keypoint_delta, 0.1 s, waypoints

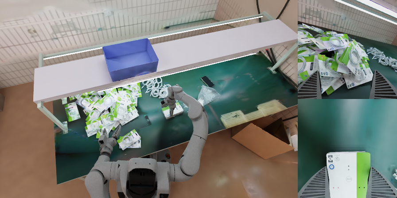R 213 1352 723, 0 100 0, -39 0 92, 97. L -254 1223 497, 3 36 93, 95 -31 9, 119. Camera 1396, 2 85 53, 100 -2 0

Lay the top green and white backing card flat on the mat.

R480479490484500499514500500 L500500500
